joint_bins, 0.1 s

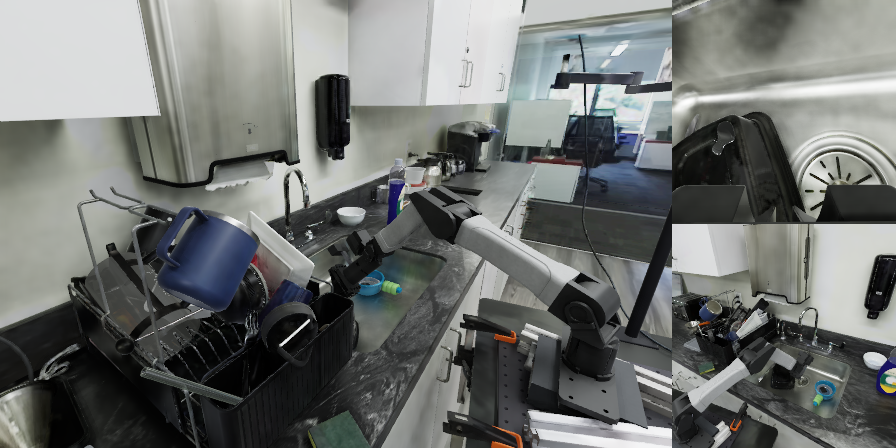R joints -19 165 118 -7 -35 -7, 575 -105 46, 64 38 -67, 13 -91 -39, 14. Camera 97 573 620, 53 -77 -35, -82 -57 -1

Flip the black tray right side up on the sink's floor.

129 124 120 126 133 129 78
